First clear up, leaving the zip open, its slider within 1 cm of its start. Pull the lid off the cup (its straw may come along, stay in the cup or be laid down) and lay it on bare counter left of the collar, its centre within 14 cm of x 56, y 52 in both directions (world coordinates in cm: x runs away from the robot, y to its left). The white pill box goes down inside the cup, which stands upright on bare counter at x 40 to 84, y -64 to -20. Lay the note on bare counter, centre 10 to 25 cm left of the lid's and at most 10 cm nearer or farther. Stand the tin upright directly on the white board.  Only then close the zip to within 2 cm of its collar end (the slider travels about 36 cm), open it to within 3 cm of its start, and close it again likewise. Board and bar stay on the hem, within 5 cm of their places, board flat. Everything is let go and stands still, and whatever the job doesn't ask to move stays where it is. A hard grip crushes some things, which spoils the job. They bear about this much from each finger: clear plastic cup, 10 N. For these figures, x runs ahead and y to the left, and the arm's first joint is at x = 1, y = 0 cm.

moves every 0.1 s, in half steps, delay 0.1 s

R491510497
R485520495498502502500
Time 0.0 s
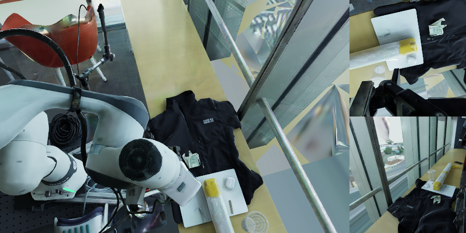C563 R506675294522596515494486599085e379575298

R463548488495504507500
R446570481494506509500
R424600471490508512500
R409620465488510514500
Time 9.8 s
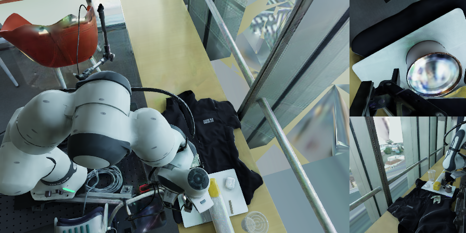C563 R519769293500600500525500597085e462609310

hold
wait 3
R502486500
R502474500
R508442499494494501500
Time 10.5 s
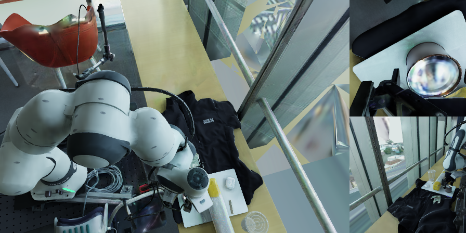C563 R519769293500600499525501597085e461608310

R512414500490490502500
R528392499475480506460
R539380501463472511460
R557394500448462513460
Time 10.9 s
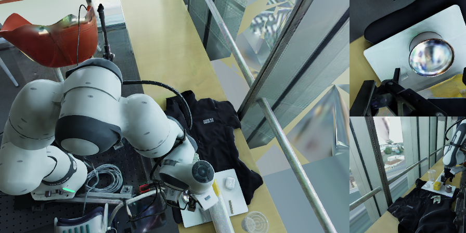C563 R522758291498600492519508598078e456603316

R573414497437456513460
R590444490429450513463
R602466480422446510472
R616488467418444504481
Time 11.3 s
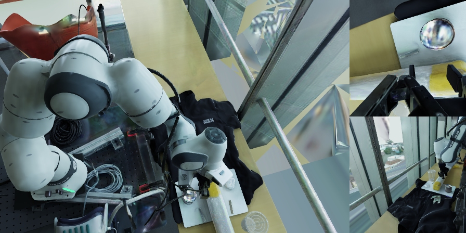C563 R530742293497593464497536593041e449601333

R627502461414444497490
R635518458414444487500
R641530459417442480500
R648546462421440467500
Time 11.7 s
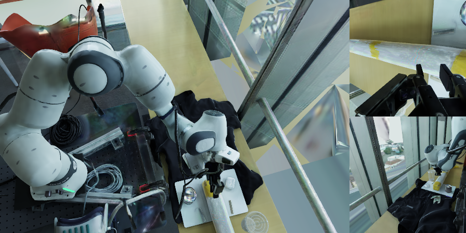C563 R543739289511573433477568570026e450615351

R650558461426438460500
R638566465434440459500
R627572471440442460500
R605566484452452470500
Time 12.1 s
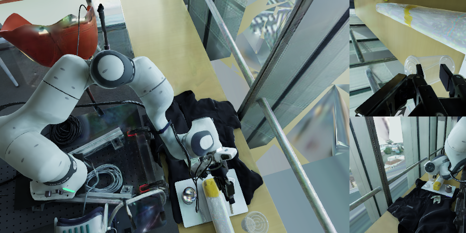C563 R559742283539543419481590539026e448644367

R584562493464460480500e484692491
R559552502476470490500e495620481
R540542505487480498500
R525532504494486503500
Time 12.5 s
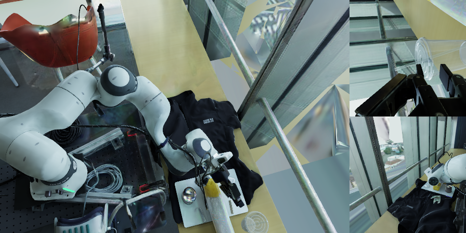C563 R569747280556522420489597520026e445670369

R515530503497490507500
R510534500499492508500
R506540501499494508500
R504538497499494508500
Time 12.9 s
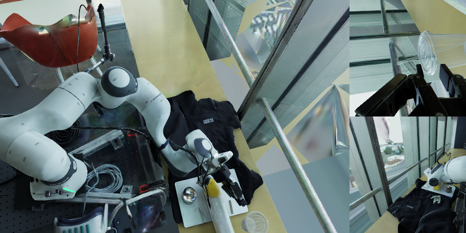C563 R571746281559520422489598518026e445672369

R503532495501496506500
R501522496
R500510498
hold
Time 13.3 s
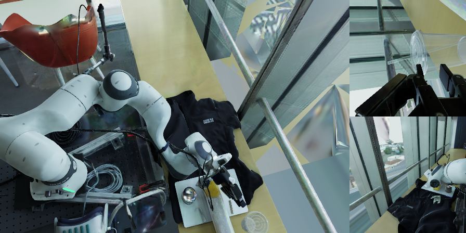C563 R572751281560522423486598517026e445675368

R498498502
R498496502
R496496501
R496496501
R496496501
R496496501
R496496501
R496496501
R496498499
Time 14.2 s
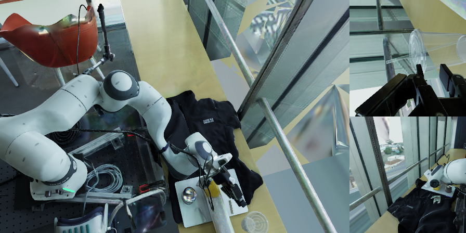C563 R572751281560522423486597517026e446675367

R496498499
R496500499
R496500499
hold
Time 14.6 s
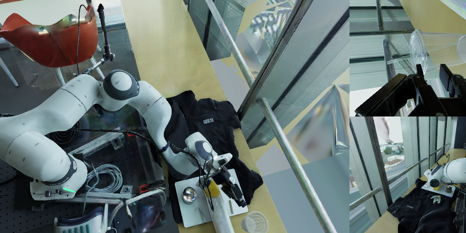C563 R572751281560522423486597518026e446674367

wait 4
R504500497
R505500491
R511502480
R519502470e534486474
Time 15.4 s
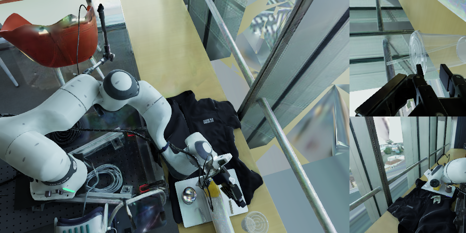C563 R571751280560523423486597518026e446674367

R527506459e544484464
R536506453
R537508459
R535510469
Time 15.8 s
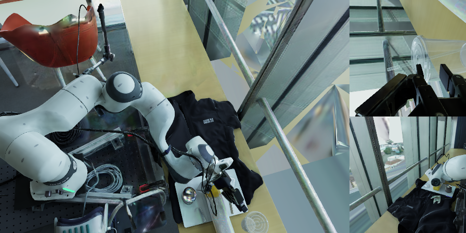C563 R573751275560522423485597517026e450672364

R529510483e536484465
R523510490e533478470
R517508495500502498474
R516504497501504496474
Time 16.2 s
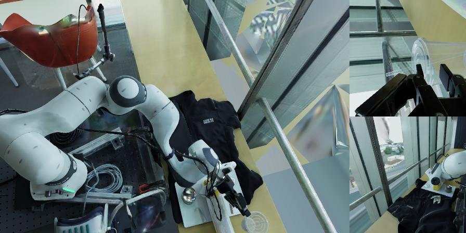C563 R575752272560523423484597517025e454671361

R514504498501504496478
R510504496500502498487
R507506495500502498494
R507506493500500498494
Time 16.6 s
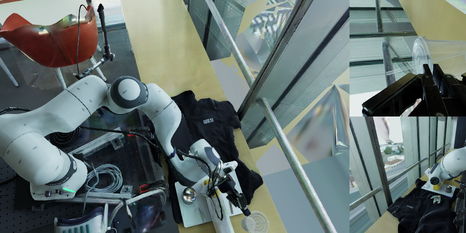C563 R576751273559523423485597518007e455668359

R505506495500500498494
R504506497
R502506500
R500506502
